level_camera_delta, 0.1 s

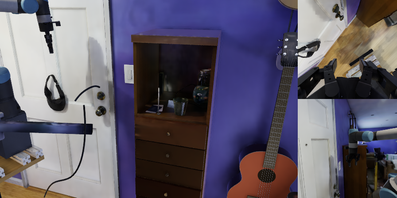R -568 215 1408, 7 100 2, 36 0 -93, 55. Camera 493, 0 35 94, 100 0 0

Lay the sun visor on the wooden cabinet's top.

R464551544512474474475
